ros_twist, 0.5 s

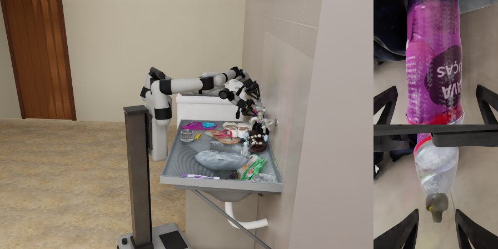R 683 -107 233, 51 -34 -79, 71 69 16, 41. L 691 -88 123, 70 -55 -45, 67 73 15, 89. Base. Camera -537 -1818 792, 37 87 -34, 92 -39 0

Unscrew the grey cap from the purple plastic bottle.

right_twist: {linear: {x: 0.012, y: -0.008, z: -0.020}, angular: {x: 0.00, y: 0.00, z: 0.00}}
right_gripper: {position: 0.042}
left_twist: {linear: {x: 0.014, y: -0.017, z: -0.016}, angular: {x: 0.02, y: 0.02, z: -0.01}}
left_gripper: {position: 0.089}
cmd_vel: {linear: {x: 0.000, y: 0.000}, angular: {z: 0.000}}
